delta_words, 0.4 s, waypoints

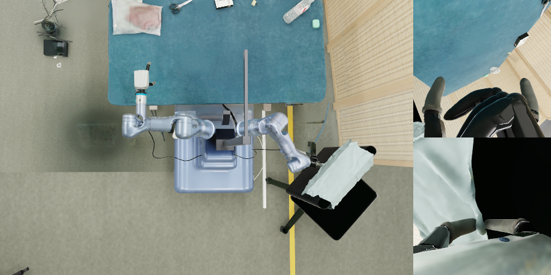R 822 1864 -93, 80 -41 -44, 35 91 -20, 8, tips 0 100 110, -14 113 139, -27 84 109, -35 83 78, -49 86 64. L -218 1734 442, 67 57 48, -18 -50 85, 98, tips 30 66 140, 39 151 145, 49 71 98, 49 79 70, 61 81 55. Camera 1939, 6 100 4, 100 -6 0

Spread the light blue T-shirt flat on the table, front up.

R left 1 tipaway 0 close 8
